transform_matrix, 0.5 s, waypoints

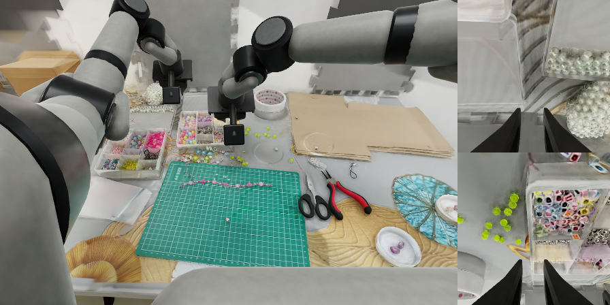R 532 58 51, 42 3 -91, -7 100 0, 19. L 666 211 46, 34 4 -94, -9 100 1, 21. Base. Camera 66 61 404, 70 0 -72, 0 -100 1
right matrix: -0.906 -0.075 0.416 0.532 -0.068 0.997 0.032 0.058 -0.417 0.001 -0.909 0.051; gripper: 0.019
left matrix: -0.934 -0.092 0.344 0.666 -0.082 0.996 0.045 0.211 -0.347 0.014 -0.938 0.046; gripper: 0.021
base: 0.000 0.000 0.000

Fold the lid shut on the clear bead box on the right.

right matrix: -0.908 -0.072 0.412 0.531 -0.062 0.997 0.036 0.059 -0.414 0.007 -0.910 0.048; gripper: 0.020
left matrix: -0.937 -0.069 0.341 0.677 -0.062 0.998 0.031 0.202 -0.343 0.008 -0.939 0.035
